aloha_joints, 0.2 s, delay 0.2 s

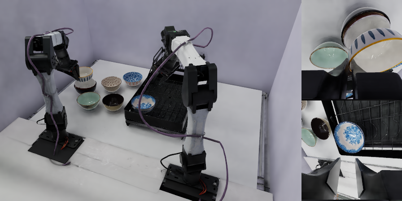R joints 33 94 100 -68 -5 52, 282 -64 252, 34 33 -88, -21 -89 -41, 29. L joints 26 95 79 -65 4 -66, 308 408 141, 19 0 -98, 98 2 19, 6. Camera -584 -359 820, 75 29 -60, 36 -93 0
[0.458, 1.651, 1.386, -1.138, 0.077, -1.144, 0.06, 0.584, 1.644, 1.746, -1.192, -0.089, 0.903, 0.33]

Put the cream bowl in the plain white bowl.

[0.447, 1.681, 1.356, -1.088, 0.063, -1.153, 0.00, 0.584, 1.644, 1.746, -1.192, -0.089, 0.903, 0.35]
